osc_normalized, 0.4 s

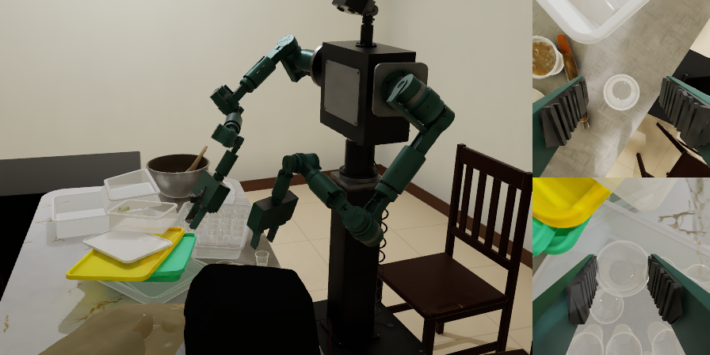R 535 -39 100, 56 3 -83, 7 -100 1, 41. L 354 140 85, 16 -33 -93, -91 -41 -1, 62. Camera 902 1676 888, -32 -88 -34, -94 34 0

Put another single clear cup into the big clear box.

[0.024, 0.001, -0.021, 0.000, 0.000, 0.000, 0.00, 0.001, 0.002, -0.017, 0.004, 0.000, 0.000, -0.55]
